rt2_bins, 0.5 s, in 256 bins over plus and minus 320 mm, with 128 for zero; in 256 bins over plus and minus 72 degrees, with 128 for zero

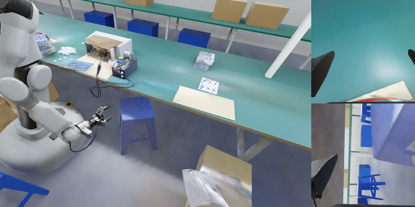R 90 -527 -180, 96 -28 -9, -11 -4 -99, 98. L 541 455 218, 77 -30 -56, -36 -93 1, 98. Camera -459 -1032 590, 69 22 -69, 37 -92 8

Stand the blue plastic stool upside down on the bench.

0 137 127 108 135 124 107 0 128 128 128 128 128 128 0
